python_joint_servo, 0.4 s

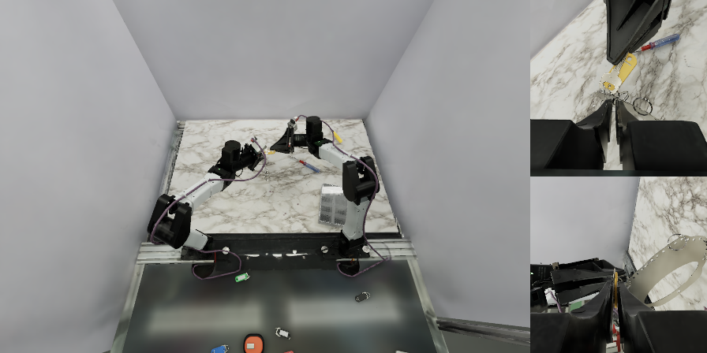R joints 19 114 82 9 -61 61, 407 4 207, 15 97 -19, 10 -21 -97, 3. L joints -28 82 51 13 22 14, 367 58 195, 62 -73 -29, -78 -61 -13, 3. Camera -169 50 952, 50 -1 -87, -1 -100 0
right.servo_j([0.325, 1.997, 1.434, 0.155, -1.065, 1.065])
right.gripper.move(0.003)
left.servo_j([-0.488, 1.439, 0.899, 0.228, 0.384, 0.251])
left.gripper.move(0.003)

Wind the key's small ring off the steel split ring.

right.servo_j([0.329, 1.997, 1.436, 0.166, -1.050, 1.070])
right.gripper.move(0.000)
left.servo_j([-0.490, 1.440, 0.903, 0.223, 0.396, 0.253])
left.gripper.move(0.000)
